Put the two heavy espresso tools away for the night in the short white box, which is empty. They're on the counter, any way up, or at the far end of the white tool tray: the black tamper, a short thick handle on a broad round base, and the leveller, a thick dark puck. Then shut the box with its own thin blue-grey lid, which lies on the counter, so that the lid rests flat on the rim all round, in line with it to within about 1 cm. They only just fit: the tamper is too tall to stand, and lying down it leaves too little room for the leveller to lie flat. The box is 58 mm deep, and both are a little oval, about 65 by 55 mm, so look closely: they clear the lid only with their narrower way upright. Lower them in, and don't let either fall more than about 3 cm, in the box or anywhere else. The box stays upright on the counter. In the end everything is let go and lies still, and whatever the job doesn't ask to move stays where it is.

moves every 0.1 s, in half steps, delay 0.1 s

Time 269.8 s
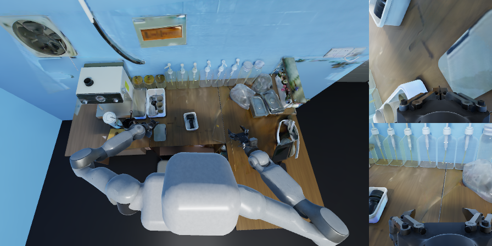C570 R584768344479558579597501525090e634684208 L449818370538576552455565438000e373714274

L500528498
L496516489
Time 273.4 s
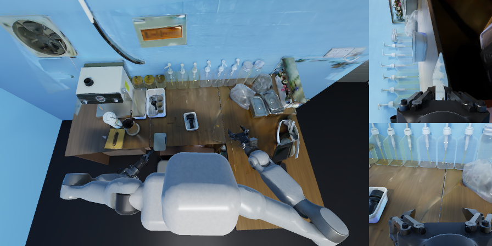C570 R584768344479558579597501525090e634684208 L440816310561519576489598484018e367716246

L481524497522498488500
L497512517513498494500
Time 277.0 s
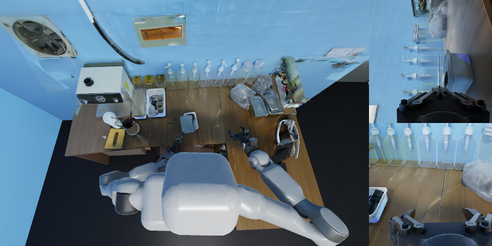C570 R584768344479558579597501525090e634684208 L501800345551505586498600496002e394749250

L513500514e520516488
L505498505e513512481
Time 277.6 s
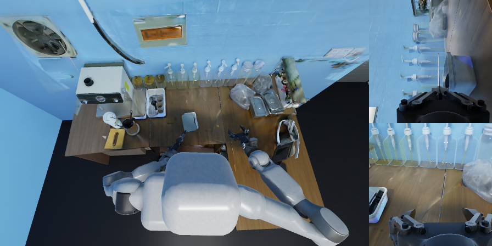C570 R584768344479558579597501525090e634684208 L503800347551504586498600496002e398752249

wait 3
L505502505
L508506509
L511510518
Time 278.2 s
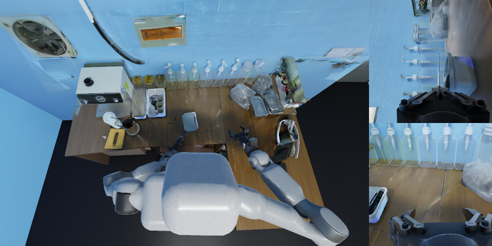C570 R584768344479558579597501525090e634684208 L504800347551504586498600496002e398752249

L512514524e528518489
L510516523e529520483
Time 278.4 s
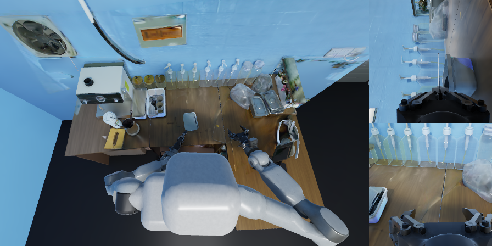C570 R584768344479558579597501525090e634684208 L507801350551504586498600497002e401754249

L502522514
L497520507
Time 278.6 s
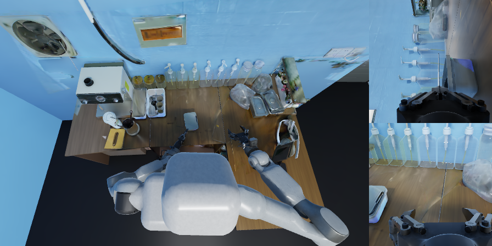C570 R584768344479558579597501525090e634684208 L507802351551504586498600497002e403755248

L498512502
L498506502e508506486
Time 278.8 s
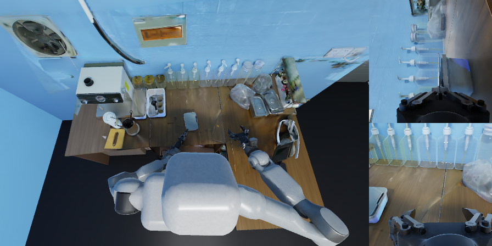C570 R584768344479558579597501525090e634684208 L507804352551504586498600496002e404756247

Le506504487
L496502501
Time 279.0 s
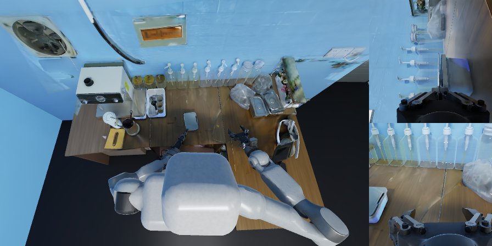C570 R584768344479558579597501525090e634684208 L507804352551504586498600497002e405756246

hold
L498500500489498508514
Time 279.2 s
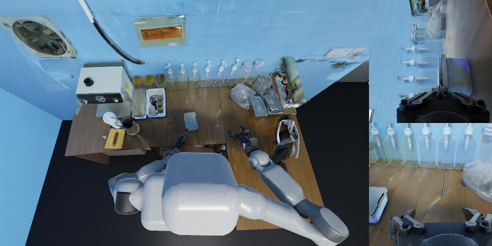C570 R584768344479558579597501525090e634684208 L507804352551504586498600497002e405756246

L498498500480498512511
L502488498469500518512
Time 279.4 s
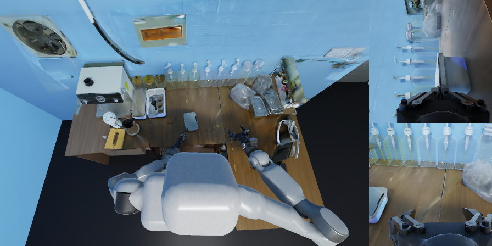C570 R584768344479558579597501525090e634684208 L507804352550510586494599491007e403755247

L501490496458502524505e470480515
L501488494456502524500e483488517
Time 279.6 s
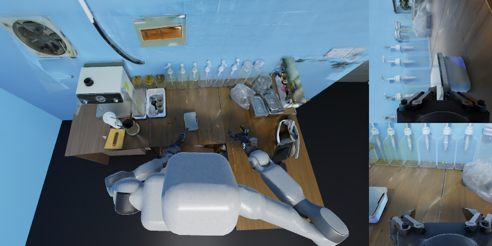C570 R584768344479558579597501525090e634684208 L507804352548526584487597478013e400753249

L499486492457500522500
L493478485474500515500
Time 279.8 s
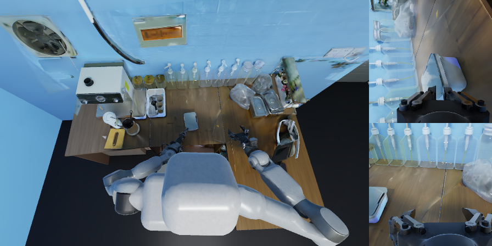C570 R584768344479558579597501525090e634684208 L506804351545544578478590462015e399752251

L490470477489500506500e495498485
L485472462494502503517e492502453
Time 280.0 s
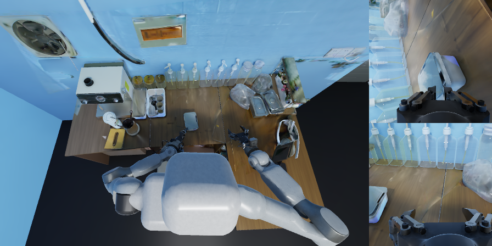C570 R584768344479558579597501525090e634684208 L505801350543552574474586456015e398751253

L480464459498500500517
L474450456500500500530
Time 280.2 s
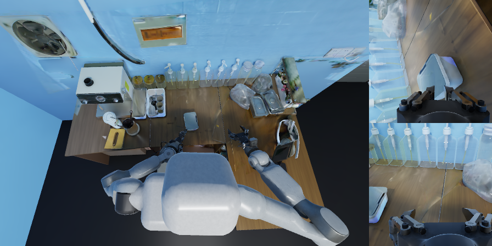C570 R584768344479558579597501525090e634684208 L503797345542553573473585454029e396750248

L473442452500500498521e474484446
L481446461500500498513e488494441
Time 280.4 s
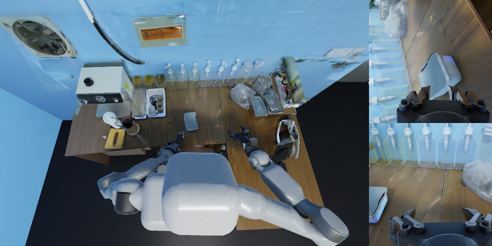C570 R584768344479558579597501525090e634684208 L501793342542553573473585454042e394749245

L486462468
L491480485
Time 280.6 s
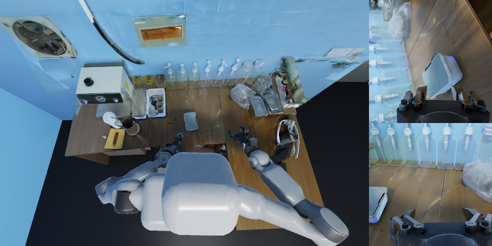C570 R584768344479558579597501525090e634684208 L499788337543553573473585454050e392748239

L495494495e501500486
Le506504489
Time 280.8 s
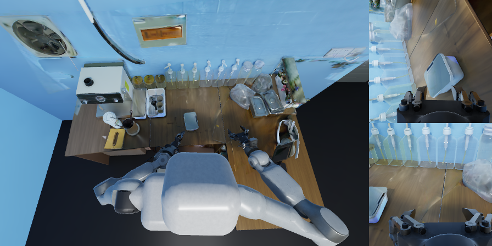C570 R584768344479558579597501525090e634684208 L498787337543553573473585454050e392748238

hold
hold
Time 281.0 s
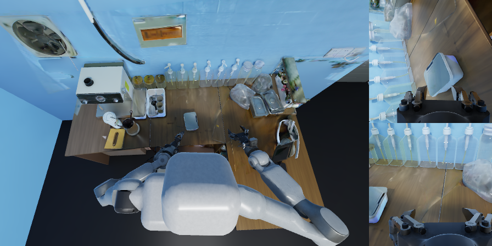C570 R584768344479558579597501525090e634684208 L498787337543553573473585454050e392748237

hold
hold
